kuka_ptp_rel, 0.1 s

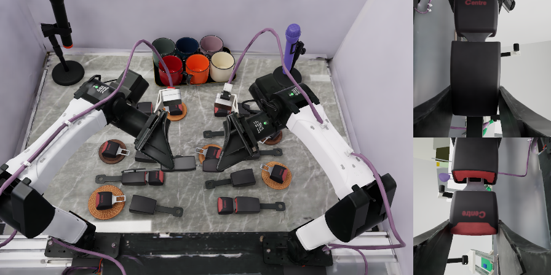R joints 28 87 86 -83 -80 -12, 129 -52 335, -45 87 -18, 37 0 -93, 51. L joints -29 84 82 -76 81 5, 126 55 333, -44 -88 -16, -35 1 94, 49. Camera -165 12 963, 49 -4 -87, 2 -100 6

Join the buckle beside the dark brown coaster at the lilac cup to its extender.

R: PTP_REL {A1 0.56, A2 0.69, A3 -0.39, A4 -0.26, A5 0.40, A6 -1.42}
R: GRIP(8.7)
L: PTP_REL {A1 -0.19, A2 0.27, A3 -0.60, A4 -1.06, A5 -0.63, A6 2.13}
L: GRIP(4.8)
